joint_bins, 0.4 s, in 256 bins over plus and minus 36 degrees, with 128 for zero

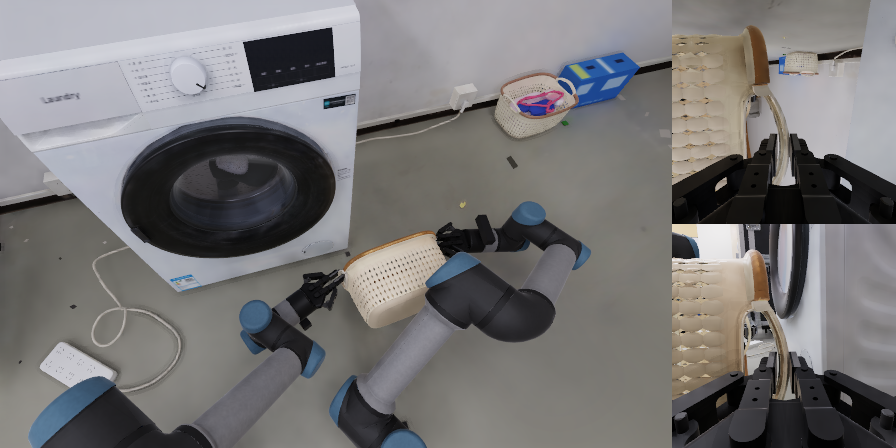R joints -241 -39 61 -15 -49 177, 497 -538 213, 20 97 10, 98 -20 -4, 11. L joints -231 -72 113 -41 -254 -2, 467 -227 213, 38 -92 -1, 92 38 -4, 12. Camera 78 -111 1196, 49 -14 -86, -28 -96 0

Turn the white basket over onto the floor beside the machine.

125 131 117 127 128 156 29 124 132 116 143 124 107 33
